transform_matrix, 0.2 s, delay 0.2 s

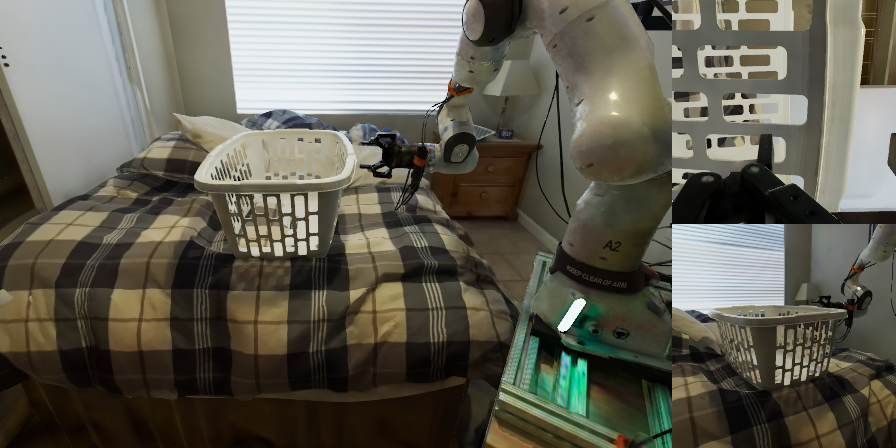R 607 -248 270, 83 55 2, -2 -1 100, 67. Camera 94 671 566, 49 -74 -46, -83 -56 2
matrix: -0.551 -0.018 0.834 0.607 0.835 -0.008 0.551 -0.248 -0.003 1.000 0.020 0.270; gripper: 0.067

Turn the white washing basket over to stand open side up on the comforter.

matrix: -0.579 -0.024 0.815 0.576 0.816 -0.017 0.578 -0.256 0.001 1.000 0.029 0.272; gripper: 0.066
